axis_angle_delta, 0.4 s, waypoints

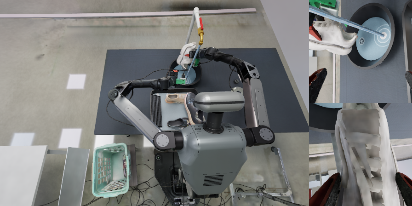R 680 -39 270, 58 37 -72, -25 93 27, 60. L 452 95 300, 57 -51 -65, -72 6 -69, 91. Camera -67 288 1166, 36 -2 -93, -6 -100 0

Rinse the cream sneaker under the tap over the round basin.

right position: -0.6 0.3 -0.5; rotation: 0.85 0.44 -0.27 4.0; gripper: 1.9
left position: 0.0 0.0 0.0; rotation: -0.04 -0.95 -0.30 0.1; gripper: 9.1
